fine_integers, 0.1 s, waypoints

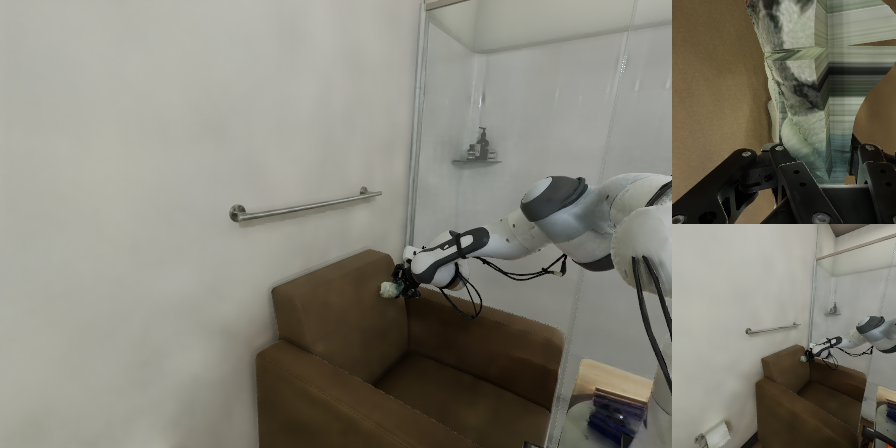R 695 -478 -73, 65 -8 -76, -73 21 -65, 39. Camera 126 529 456, 64 -74 -23, -75 -66 2
69494,-47825,-7270,-15817,20104,-6689,3875

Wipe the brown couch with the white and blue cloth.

68623,-47330,-13993,-17203,22177,-5744,102
